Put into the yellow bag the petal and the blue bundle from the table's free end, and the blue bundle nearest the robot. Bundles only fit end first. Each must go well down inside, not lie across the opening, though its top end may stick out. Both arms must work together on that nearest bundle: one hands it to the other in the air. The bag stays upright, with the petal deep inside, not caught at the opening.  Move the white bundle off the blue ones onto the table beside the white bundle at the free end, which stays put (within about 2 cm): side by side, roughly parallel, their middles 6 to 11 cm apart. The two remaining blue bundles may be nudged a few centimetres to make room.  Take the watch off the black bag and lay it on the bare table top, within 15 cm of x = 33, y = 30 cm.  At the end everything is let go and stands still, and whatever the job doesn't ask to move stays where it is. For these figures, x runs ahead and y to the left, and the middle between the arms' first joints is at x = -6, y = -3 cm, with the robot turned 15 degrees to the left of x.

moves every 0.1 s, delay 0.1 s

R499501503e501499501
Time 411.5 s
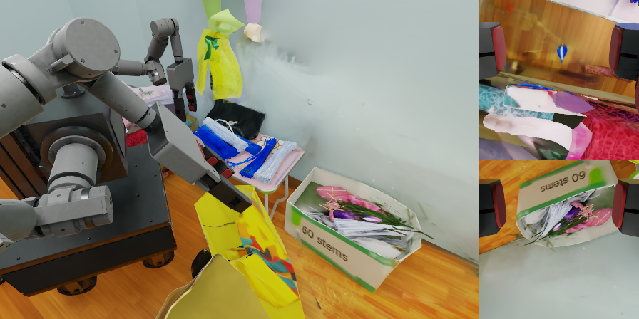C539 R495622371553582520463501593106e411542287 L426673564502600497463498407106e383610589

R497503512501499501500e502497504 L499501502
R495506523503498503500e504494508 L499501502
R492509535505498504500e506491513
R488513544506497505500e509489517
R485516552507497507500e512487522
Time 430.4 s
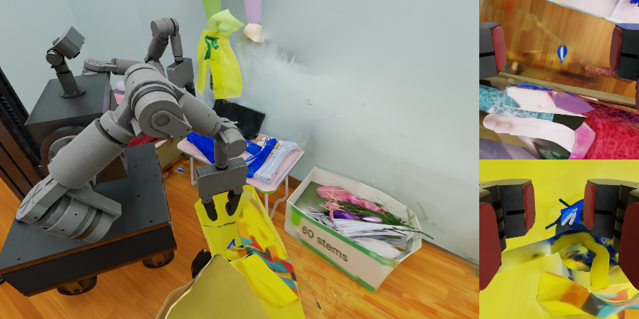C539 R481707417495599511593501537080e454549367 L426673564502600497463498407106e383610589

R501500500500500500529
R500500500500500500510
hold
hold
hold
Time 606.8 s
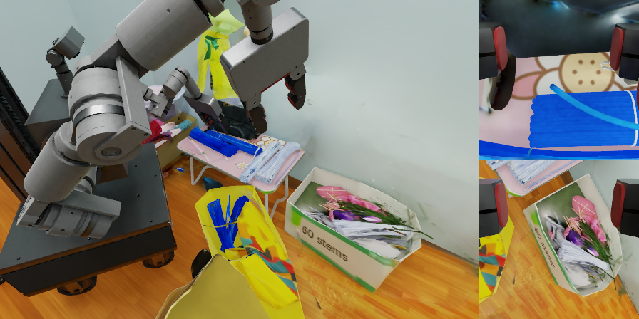C539 R527587413524583550583455534106e449537340 L468690559526586544581505441106e407636547

hold
L505481496495500501500
L510462492491500501500
L515459480488500500500
L516463471487500500500e512454502
L516466467488501499500e509456503
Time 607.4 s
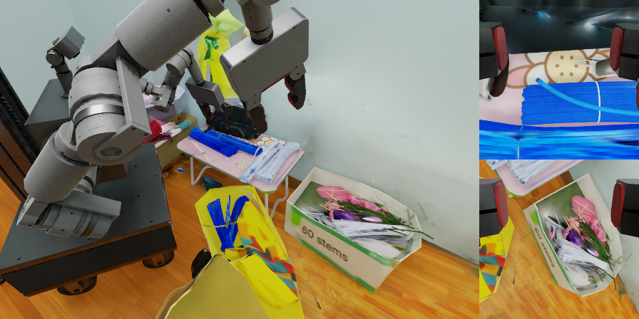C539 R527587413524583550583455534106e449537340 L473675550524593529580498440106e411625546

L517466465489502498500
L510480481494501499500
L503494494
hold
hold
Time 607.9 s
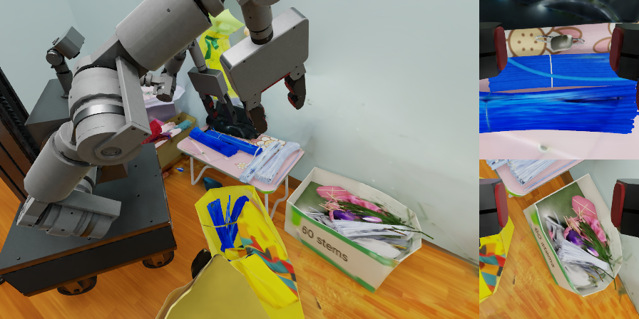C539 R527587413524583550583455534106e449537340 L477666541527594519579490439106e413613546

hold
hold
hold
hold
hold
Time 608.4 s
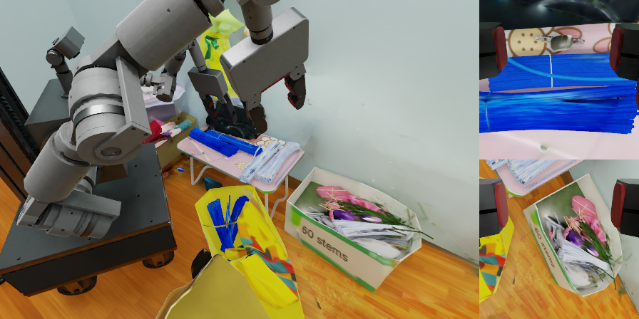C539 R527587413524583550583455534106e449537340 L477666541527594519579490439106e413613546

hold
hold
hold
hold
hold
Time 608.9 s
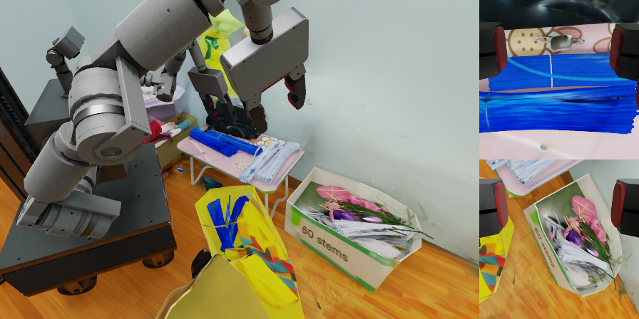C539 R527587413524583550583455534106e449537340 L477666541527594519579490439106e413613546

hold
hold
hold
hold
hold
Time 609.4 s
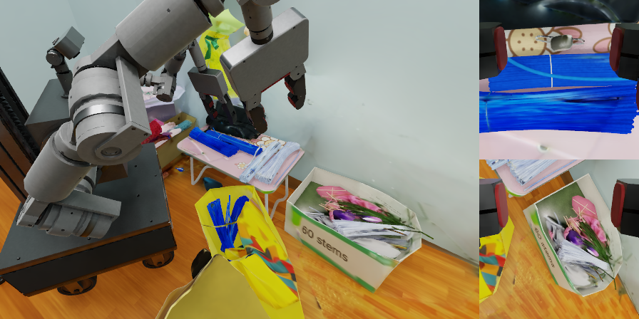C539 R527587413524583550583455534106e449537340 L477666541527594519579490439106e413613546

done
